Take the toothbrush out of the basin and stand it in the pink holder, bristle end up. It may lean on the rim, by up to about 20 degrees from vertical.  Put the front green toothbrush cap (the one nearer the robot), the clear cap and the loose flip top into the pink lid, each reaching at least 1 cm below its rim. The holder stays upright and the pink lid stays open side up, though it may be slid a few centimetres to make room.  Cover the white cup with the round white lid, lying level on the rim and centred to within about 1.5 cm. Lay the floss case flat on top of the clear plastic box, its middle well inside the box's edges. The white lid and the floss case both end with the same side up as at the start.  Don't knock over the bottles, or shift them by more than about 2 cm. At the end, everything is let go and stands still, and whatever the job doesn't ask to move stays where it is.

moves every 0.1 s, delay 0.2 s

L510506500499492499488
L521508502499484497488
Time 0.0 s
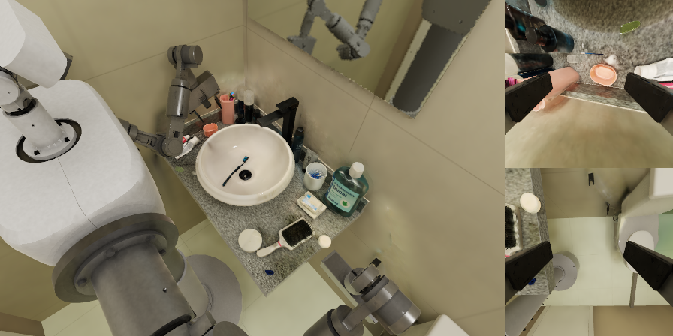C553 R566709301518597516559502419094e523693250 L453705481525596517423530443094e430673404

L523509501499477495483
L520509501499472494486e495505484
L515506501500471494487e490509486
L510505503501471494491
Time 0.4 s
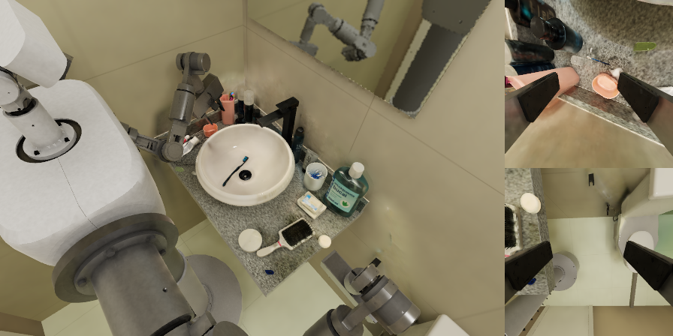C553 R566710301518597516559502419094e523693250 L461711480524595521450530419071e431672398

L508504502500471493489
L507504502498472492491e495504491
L505505505496473491488e495505501
L505505507494473490491
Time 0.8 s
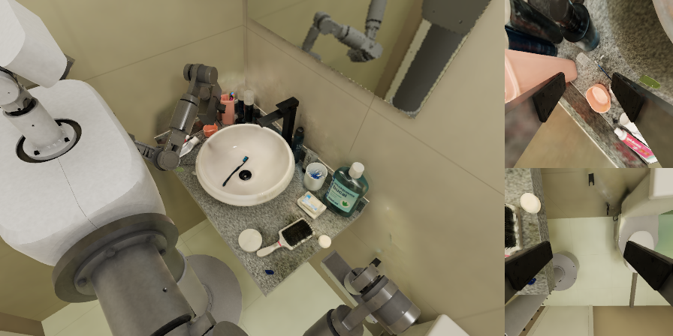C553 R566710301518597516559502419094e523693250 L464714480521593529495531405056e429674392

L505506507491474488488
L505507508489476486491e499503516
L506509509488478485488e495507520
L504511511488480485491
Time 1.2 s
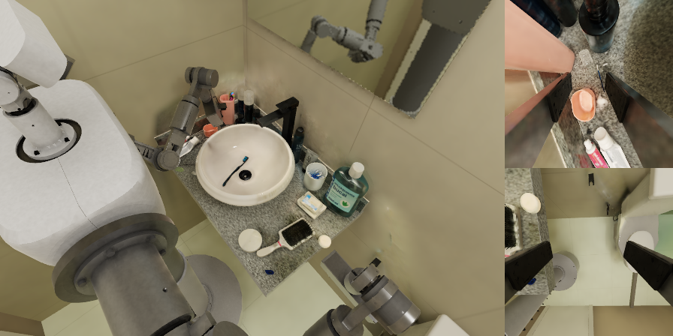C553 R566710301518597516559502419094e523693250 L465718483526593526538515409039e428674393

L507512509493488490500
L508514508498495496500
L506507505
L503499503e497503504
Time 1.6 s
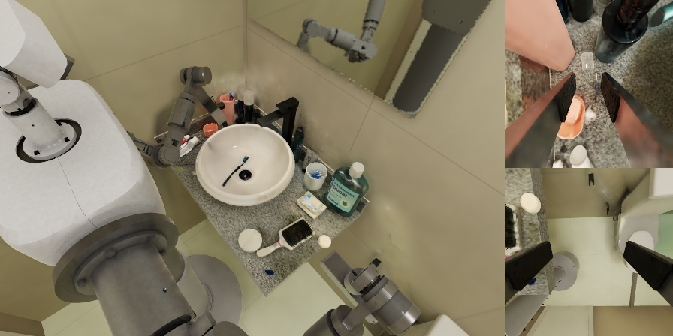C553 R566710301518597516559502419094e523693250 L466724485534592520556498417031e427675397

L502496503e497503505
L502496503
L502496502
L502496502
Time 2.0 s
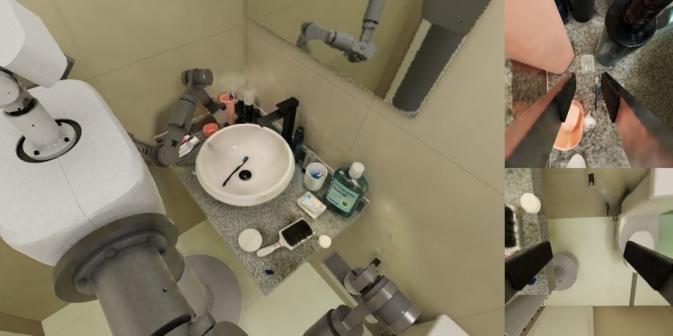C553 R566710301518597516559502419094e523693250 L467726486534592520557497418031e426676398

L502498501
L501499501
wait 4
L504509503
L508517505
L507517505
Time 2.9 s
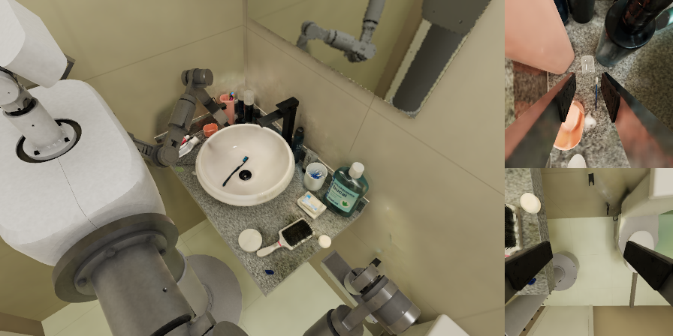C553 R566710301518597516559502419094e523693250 L468727487534592521556498417031e426676398

L505514504
L504512503
L504512503
L505512502
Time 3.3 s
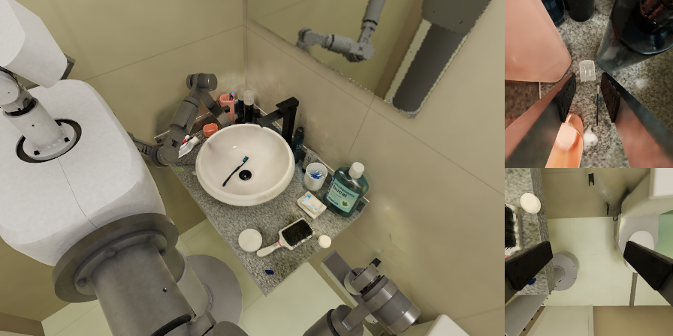C553 R566710301518597516559502419094e523693250 L471732488534592521556498417031e425677399

L504511502
L502506501499500500495
L500502501499500500495
L500500501500500500492
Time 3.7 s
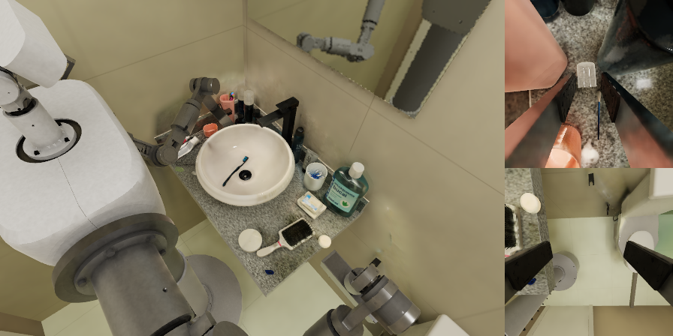C553 R566710301518597516559502419094e523693250 L473736489534592521556498417029e425678400

L500500500500500500492
L500500500500500500492
L500500500500500500492
L500500500500500500495
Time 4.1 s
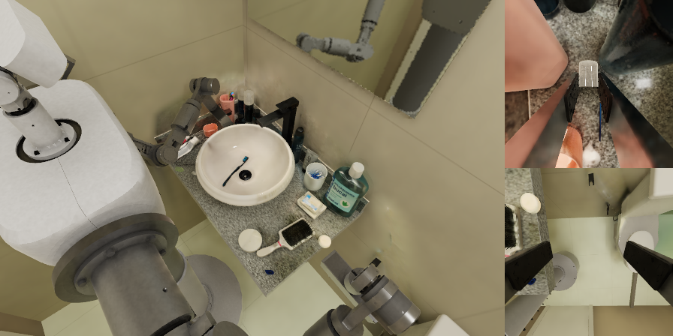C553 R566710301518597516559502419094e523693250 L472737489534592520556498417022e424678400

L500500500500500500495
L500500500500500500506
hold
hold
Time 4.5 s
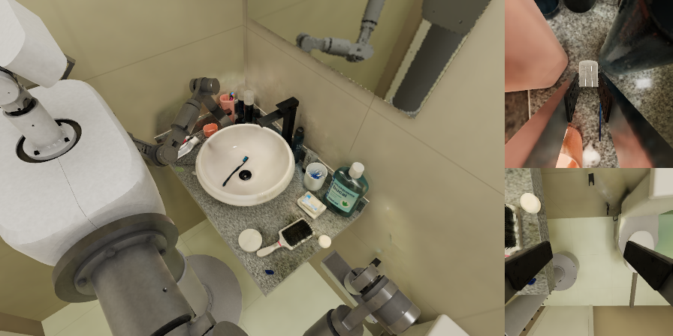C553 R566710301518597516559502419094e523693250 L472737489534592520556498417022e424678400

hold
L495487497
L490474494
L489469492501507506500
L489469490502514512500
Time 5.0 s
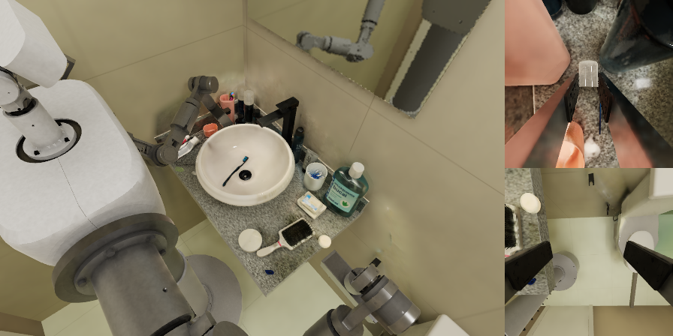C553 R566710301518597516559502419094e523693250 L470732488534592520556497417022e426677401

L490473491502520517500
L491477492503524521500
L483477491504526521500
L474477489505526520500e492508516
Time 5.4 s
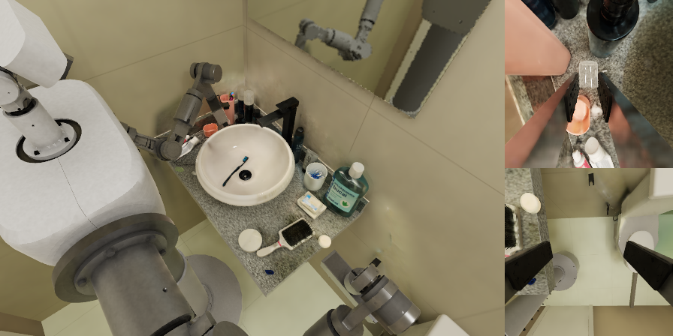C553 R566710301518597516559502419094e523693250 L466722484520597516534508406022e428675404

L474486492505527518500e485514515
L476495497505528518500
L481499500505528518500
L484501500505527518500
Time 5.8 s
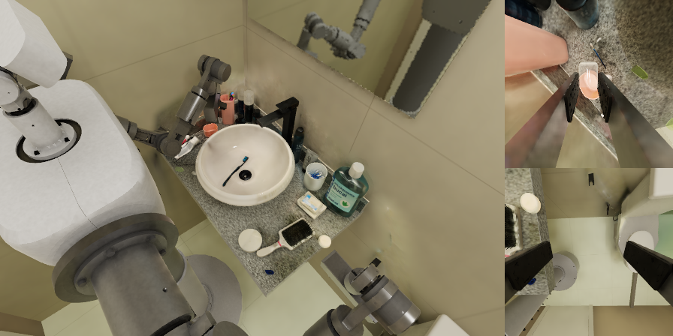C553 R566710301518597516559502419094e523693250 L456714481497598520483520403022e425678411

L486504501504527517500
L487506502504527517500
L490512504503517511500
L492517505502508506500e484511503
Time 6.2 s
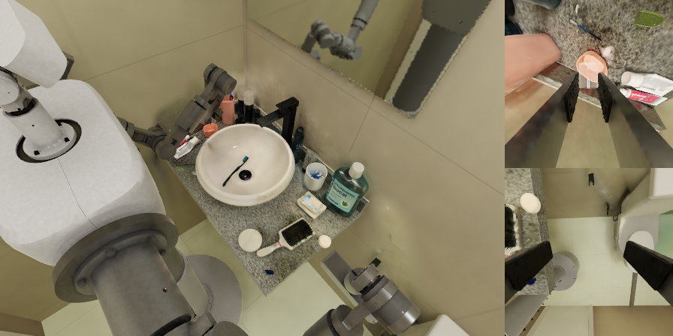C553 R566710301518597516559502419094e523693250 L450715481483594531441515421022e419683412

L495510503501504503500e490507504
L498503501
hold
hold
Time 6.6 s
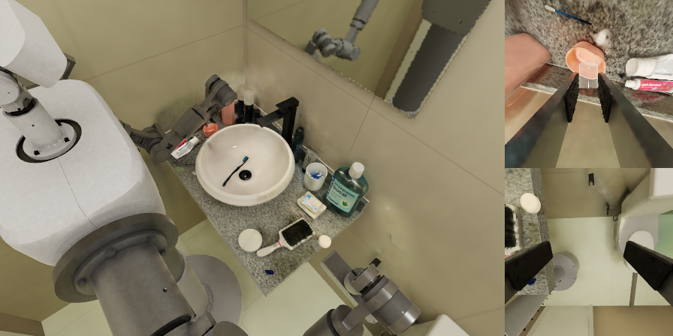C553 R566710301518597516559502419094e523693250 L447720482479592533434512426022e414686413

hold
L501504502499506501500
L502508505497513502500
L501510506497511502500
L500511505498507502500
L500510503499504501500e499501493
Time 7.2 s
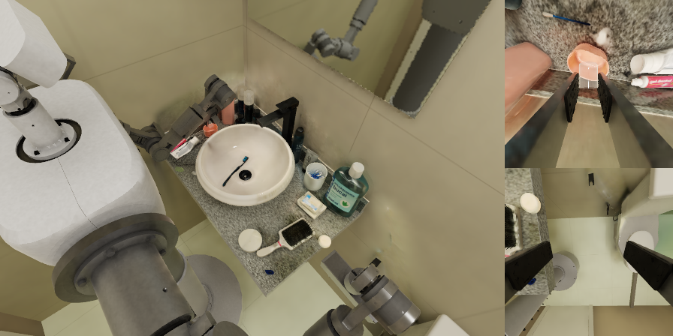C553 R566710301518597516559502419094e523693250 L448722483482593533425509434022e413687414

L499509503e500501490
L499509502
L499509503
L499505501500501500514
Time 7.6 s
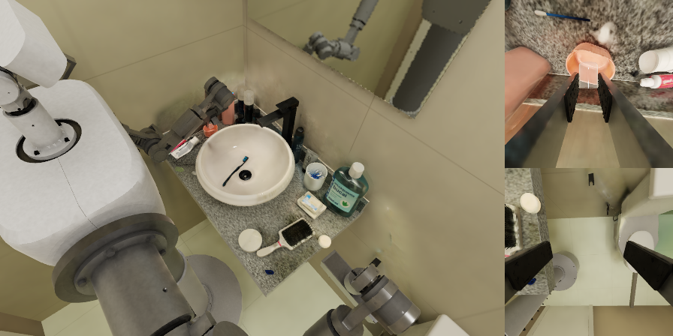C553 R566710301518597516559502419094e523693250 L448725485483593533423508437022e412687413

L500502500500501500505
hold
hold
hold
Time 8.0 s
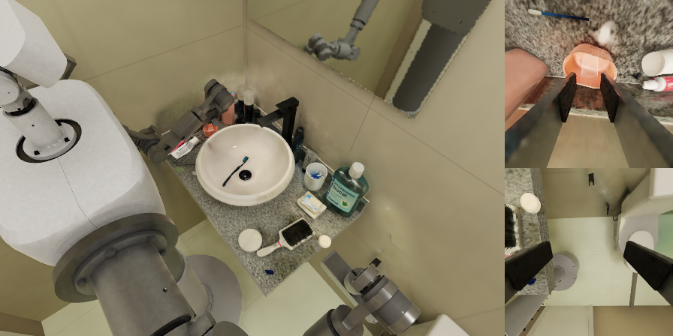C553 R566710301518597516559502419094e523693250 L448727485483593533422508438027e411688413

hold
hold
hold
hold
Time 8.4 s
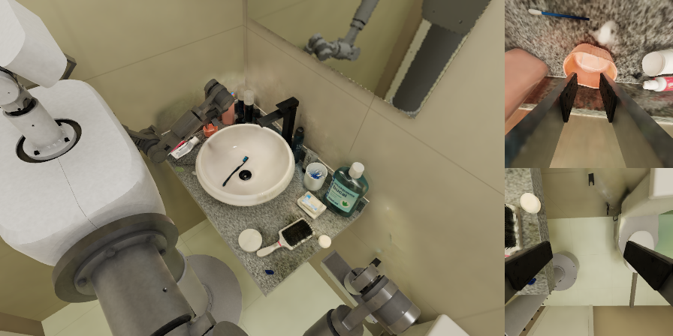C553 R566710301518597516559502419094e523693250 L448727485483593533422508438027e412688413

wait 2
L501489496
L502478493
L501475489500498499500
L500476486500497499500
L490485472498490497500
L479493459497483494500
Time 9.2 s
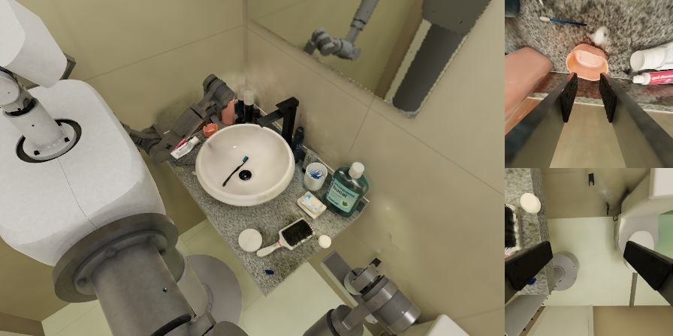C553 R566710301518597516559502419094e523693250 L448720482483593533423508437027e414686411

L473501451495481493500
L472504448494481492500
L472506446493481491500e480510469
L473507446493481491500e476511470
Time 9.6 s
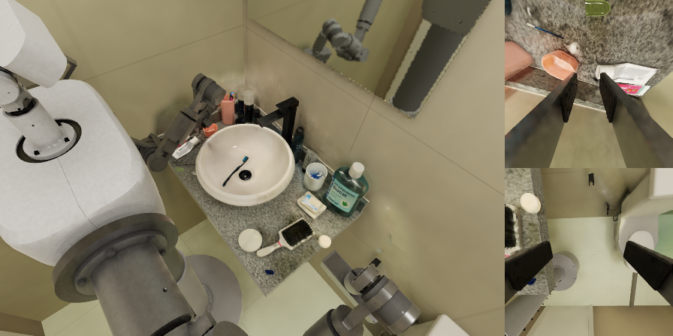C553 R566710301518597516559502419094e523693250 L440716465485596525441511420027e413687401

L473507447493481492500
L472508446492480492500
L474511450491480492505e476503462
L477514454490480492505e475502467
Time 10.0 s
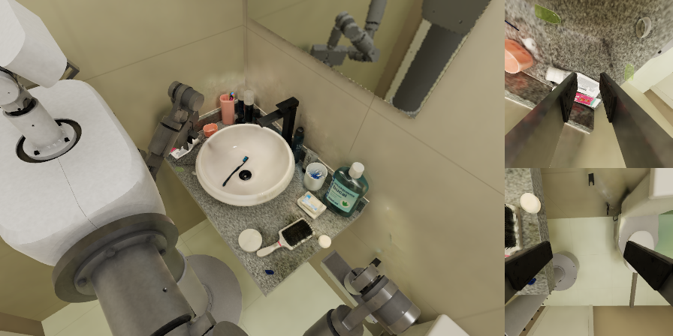C553 R566710301518597516559502419094e523693250 L429719443492599512469509405027e405690386

L486517473493488496500
L494520488497496499500
L498512496
L498504498e494503501
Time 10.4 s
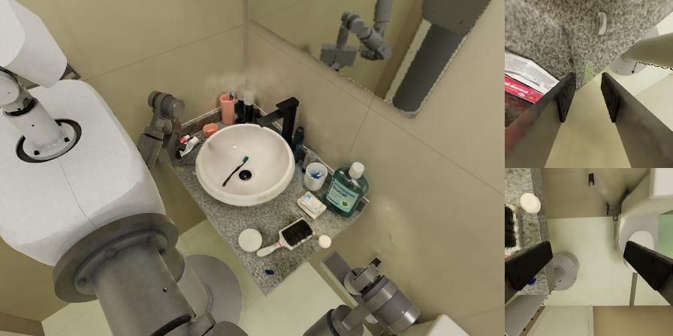C553 R566710301518597516559502419094e523693250 L421725428499600500492500400031e396690373

L500500500e497503504
hold
hold
hold
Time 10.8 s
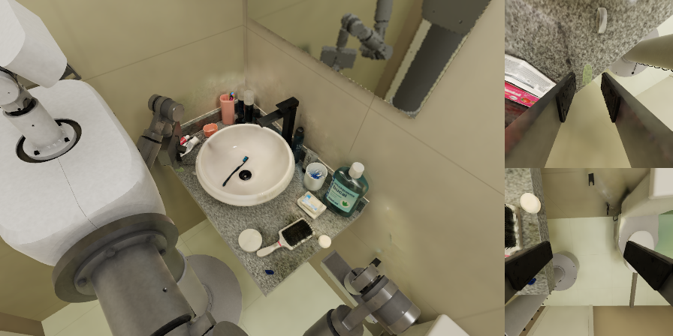C553 R566710301518597516559502419094e523693250 L420727427499600500492499400031e394691372

L499510501
L498520502
L498520501
L498517500
L499515500
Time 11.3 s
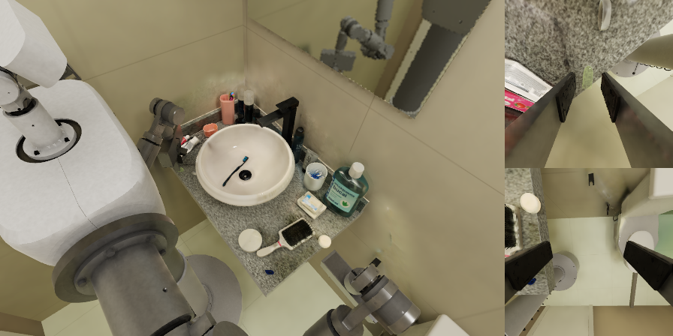C553 R566710301518597516559502419094e523693250 L420732428500600499492499400031e391691370

L500514500
L500508500499500500495
L499502500499500500495
L500500500500500500492
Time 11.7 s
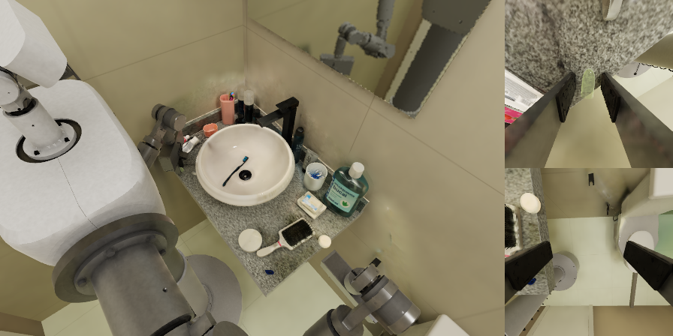C553 R566710301518597516559502419094e523693250 L420737428499600499492499400030e388692369

L500500500500500500492
L500500500500500500492
L500500500500500500492
L500500500500500500492
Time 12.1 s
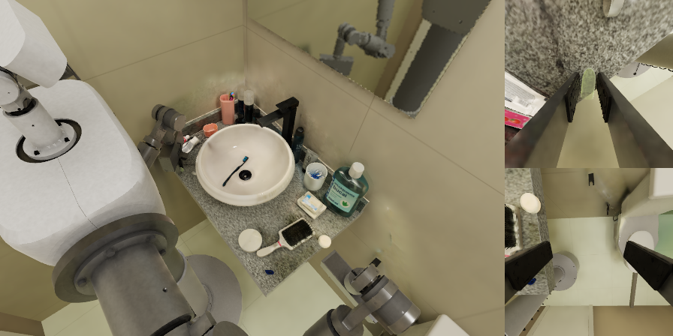C553 R566710301518597516559502419094e523693250 L420738428499600499492499400018e388692369

L500500500500500500493
L500500500500500500494
L500500500500500500495
L500500500500500500495
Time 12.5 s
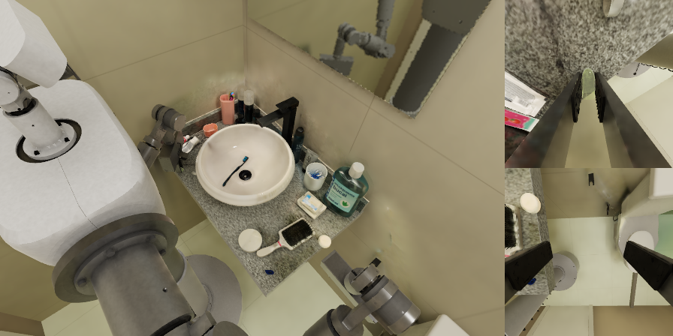C553 R566710301518597516559502419094e523693250 L420738428499600499492499400014e388692369

L500500500500500500506
hold
hold
hold
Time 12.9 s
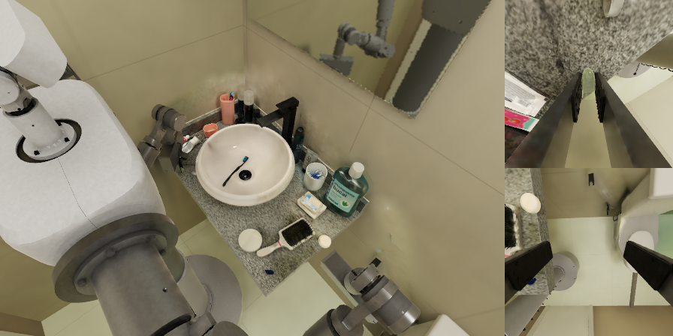C553 R566710301518597516559502419094e523693250 L420738428499600499492499400014e388692369

L500486500
L500473501501501500500
L506470512506509503500
L510472521510516505500
L519477534508523505500
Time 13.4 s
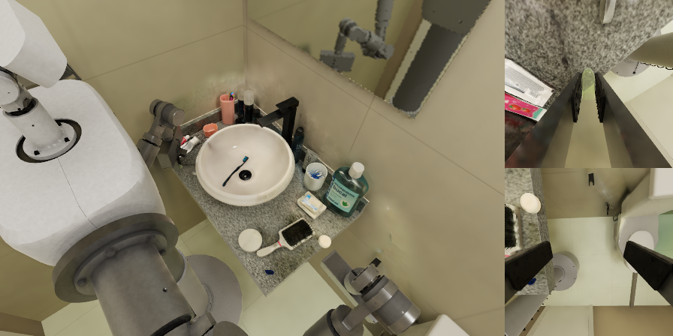C553 R566710301518597516559502419094e523693250 L421729429498600502486502401014e392692375

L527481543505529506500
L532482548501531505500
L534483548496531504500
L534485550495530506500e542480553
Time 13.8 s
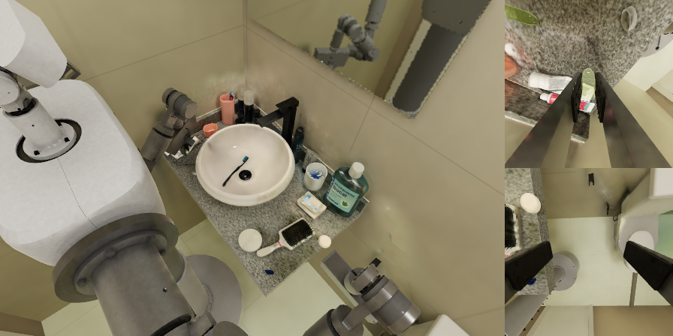C553 R566710301518597516559502419094e523693250 L431721445493599511447506415014e401692393

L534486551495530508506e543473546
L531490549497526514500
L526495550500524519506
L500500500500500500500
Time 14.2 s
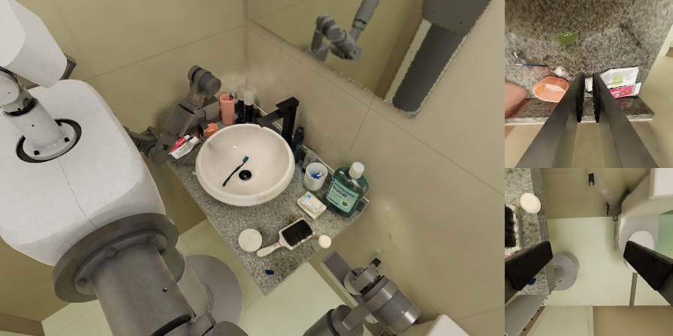C553 R566710301518597516559502419094e523693250 L442717463485599507419492443008e413687412

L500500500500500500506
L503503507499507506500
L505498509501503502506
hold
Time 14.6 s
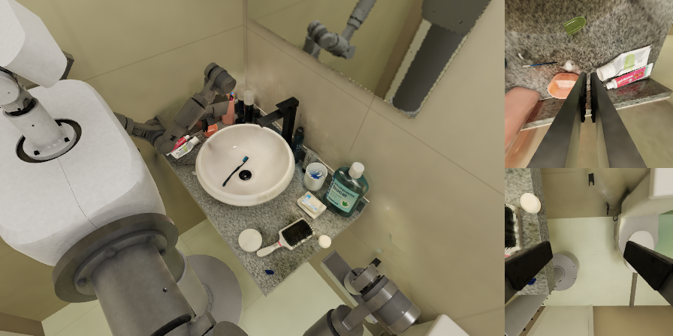C553 R566710301518597516559502419094e523693250 L446717470477597509413484454003e417683420

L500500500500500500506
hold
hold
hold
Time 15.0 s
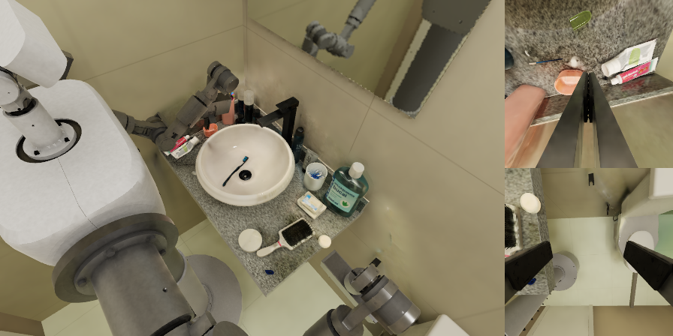C553 R566710301518597516559502419094e523693250 L447717471477597510412484455000e417683420

L488501492500498497514
L475502484500497494507
L462505475499495491504
L454507470499494488505e475519451
L456510472500493486516e476515442
L461513473500491484514
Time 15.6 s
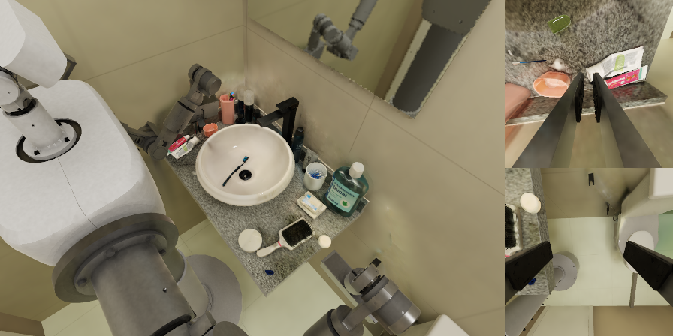C553 R566710301518597516559502419094e523693250 L433718462489599509414495450013e408689411

L476516485500495489506
L489518494500498495500e490502471
L497510498e501498482
L499503497
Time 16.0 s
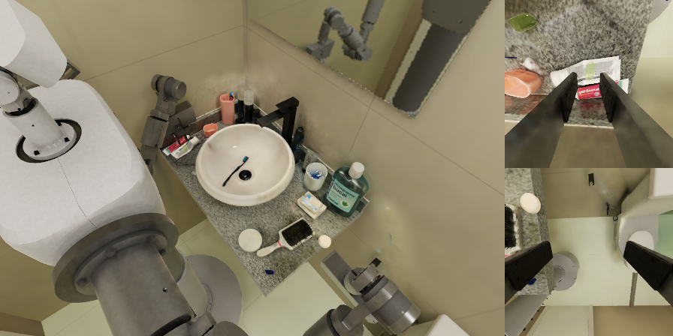C553 R566710301518597516559502419094e523693250 L422724456505599509418509443028e399693395

hold
hold
L501510501502503497495
L501519502504505494495
L500519501503504496500
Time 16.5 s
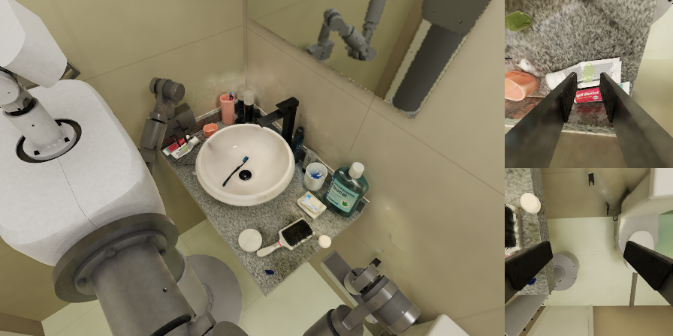C553 R566710301518597516559502419094e523693250 L422726456507599511418512444025e398693390

L500515501e499497483
L501513501e506495486
L502513500
L501507500500500500495
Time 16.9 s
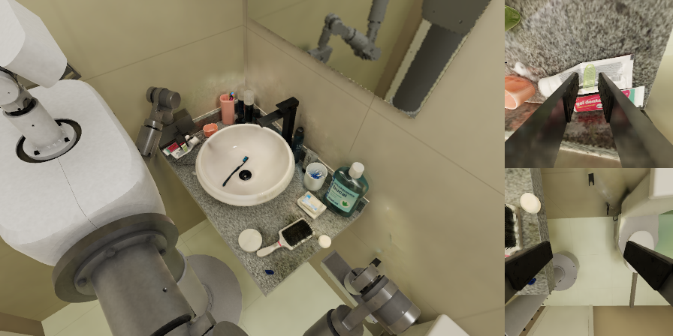C553 R566710301518597516559502419094e523693250 L422732456511599513417516447024e394694385

L500502499500500500495
L500500500500500500490
L500500500500500500490
L500500500500500500492
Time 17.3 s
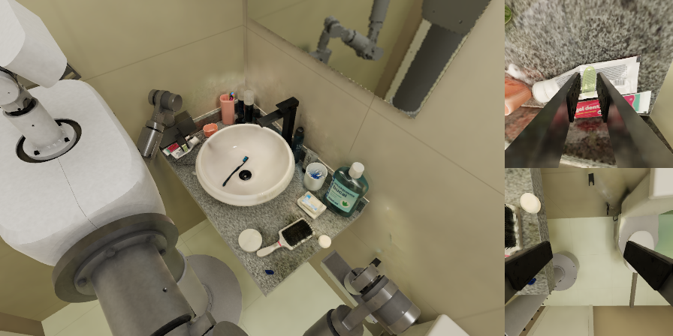C553 R566710301518597516559502419094e523693250 L423735456511599513416516447018e394693383

L500500500500500500495
L500500500500500500495
L499500500500500500505
hold
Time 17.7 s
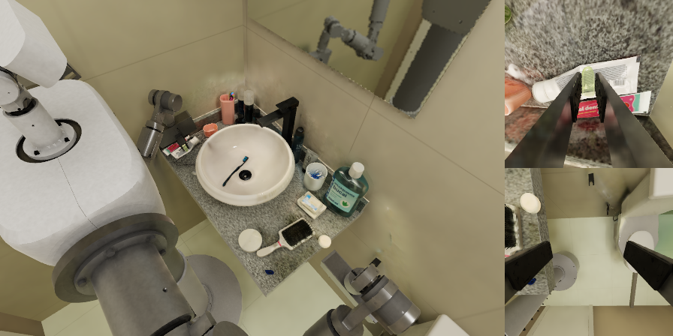C553 R566710301518597516559502419094e523693250 L423735456511599513416516447015e394693383

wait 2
L499488498
L498476497
L507472506500501501500
L516473514501502503500
